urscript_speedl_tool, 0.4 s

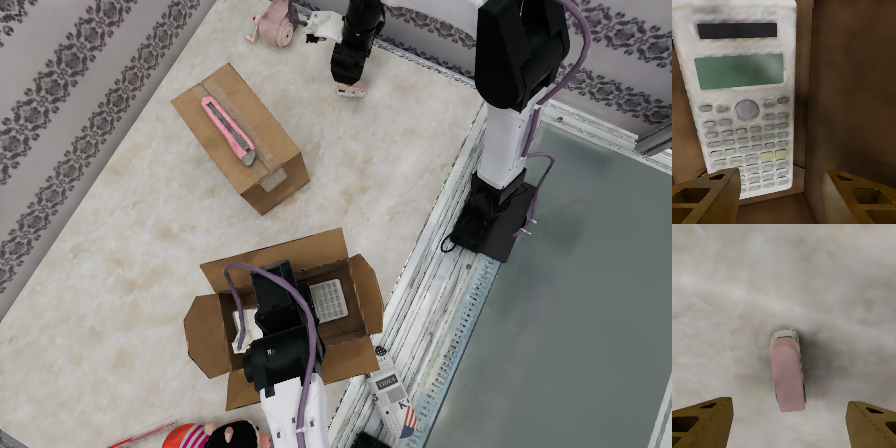R 9 671 482, -18 98 4, 24 0 97, 56. L -85 674 -4, -7 97 24, -24 -25 94, 39. Camera 767, -2 98 21, 100 2 0

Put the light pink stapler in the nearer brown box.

speedl(in_tool([0.004, 0.002, -0.001, -0.01, 0.01, 0.01]), a=5) # right
rq_move(103) # right
speedl(in_tool([0.004, 0.018, -0.106, -0.30, 0.03, 0.00]), a=5) # left
rq_move(145) # left
